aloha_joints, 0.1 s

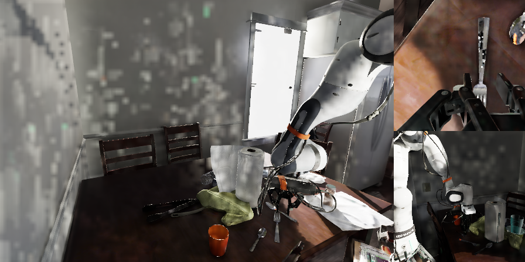R joints -5 6 -25 -156 12 160 36, 337 -205 97, -1 3 -100, 97 26 0, 38. Camera 200 573 604, 59 -77 -23, -79 -61 1
[-0.082, 0.104, -0.435, -2.721, 0.203, 2.797, 0.621, 0.43]

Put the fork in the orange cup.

[-0.066, 0.140, -0.395, -2.737, 0.250, 2.861, 0.633, 0.43]
